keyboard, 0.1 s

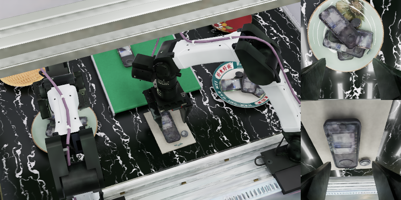R 60 1156 800, 4 100 -1, 94 -3 34, 64. L -242 1063 777, -19 83 53, 94 0 33, 78. Camera 1198, 0 80 61, 100 0 0

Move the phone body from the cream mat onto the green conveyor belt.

R> d19 r11 w12 i3 j1 L> d26 f4 w2
